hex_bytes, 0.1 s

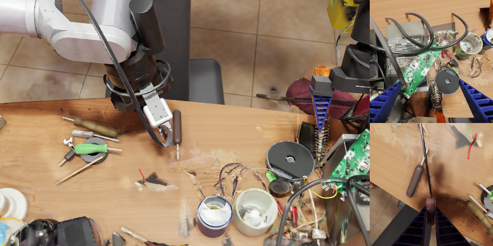R -75 677 437, 16 99 2, -87 15 -47, 15. L 290 556 322, -7 84 -54, -99 0 12, 103. Camera 753, 0 86 52, 100 0 0

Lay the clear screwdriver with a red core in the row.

83F75D8238147F5880FFF800800800800800800000
